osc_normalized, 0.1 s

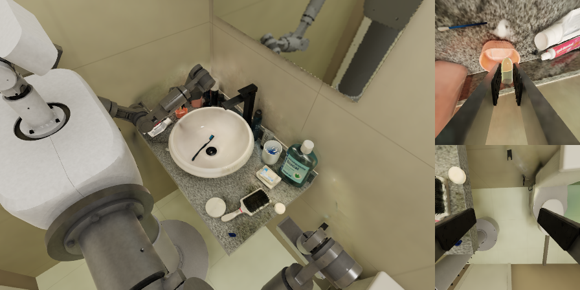R 394 -427 128, 24 1 -97, -3 -100 -2, 94. L 471 431 71, -13 41 -90, -97 15 21, 15. Camera 71 -413 955, 37 47 -80, 79 -61 0

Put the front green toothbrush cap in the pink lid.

[0.000, 0.000, 0.000, 0.000, 0.000, 0.000, -1.00, -0.002, 0.010, -0.023, 0.000, 0.000, 0.000, 0.78]
